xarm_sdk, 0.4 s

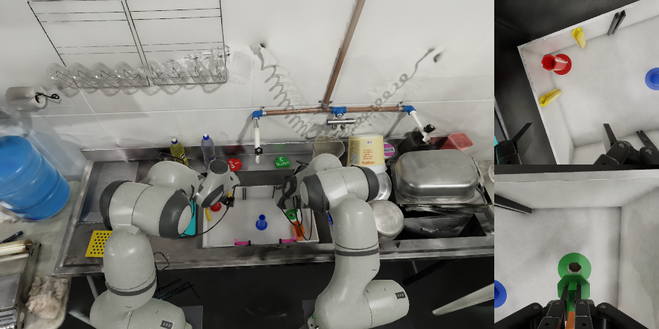R 529 -255 -118, -1 0 -100, 1 -100 0, 10. L 499 118 17, 7 7 -100, -29 -95 -9, 84. Camera -122 16 1250, 56 -3 -83, -5 -100 0
right.set_servo_cartesian([529.0, -255.3, -118.0, 179.8, 0.3, 0.3])
right.set_gripper_position(94)
left.set_servo_cartesian([499.3, 117.8, 17.4, -175.0, -2.6, -17.2])
left.set_gripper_position(811)

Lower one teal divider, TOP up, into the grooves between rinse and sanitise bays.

right.set_servo_cartesian([534.6, -251.2, -153.1, 179.8, 0.4, 0.2])
right.set_gripper_position(2)
left.set_servo_cartesian([503.7, 170.8, 23.7, -175.5, -1.0, -25.0])
left.set_gripper_position(810)
